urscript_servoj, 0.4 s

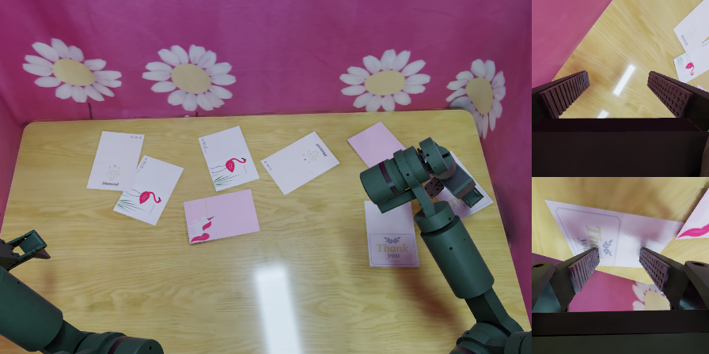R joints -77 110 -121 97 -47 -114 74, 477 -398 16, 27 -46 -85, 87 50 0, 61. L joints -113 -121 93 -140 49 140 -3, 339 426 100, 26 0 -97, 58 -80 16, 85. Camera 54 36 929, 46 -4 -89, -10 -100 0
servoj([-1.3406, 1.9259, -2.1187, 1.6929, -0.8201, -1.9906, 1.2951]) # right
rq_move(73) # right
servoj([-1.9785, -2.1072, 1.6171, -2.4397, 0.8623, 2.4385, -0.0593]) # left
rq_move(0) # left

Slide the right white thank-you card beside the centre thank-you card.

servoj([-1.3886, 1.9327, -2.1466, 1.7496, -0.8603, -2.0358, 1.3055]) # right
rq_move(74) # right
